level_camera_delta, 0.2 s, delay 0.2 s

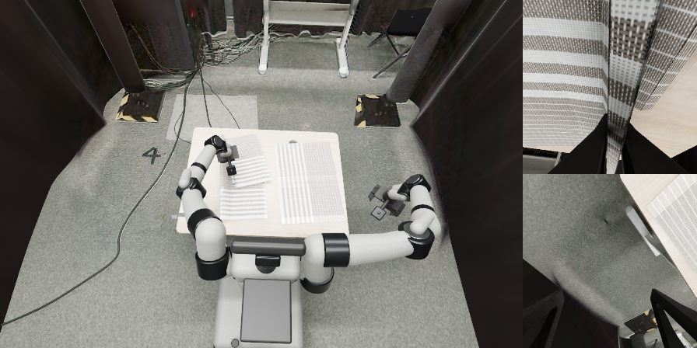R 532 1127 457, 1 100 0, -75 1 66, 89. L -140 1254 756, -6 97 23, -96 1 -26, 12. Camera 1299, 2 88 47, 100 -2 0

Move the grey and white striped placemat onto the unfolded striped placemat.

R500500500500500500501 L505473500500500500488
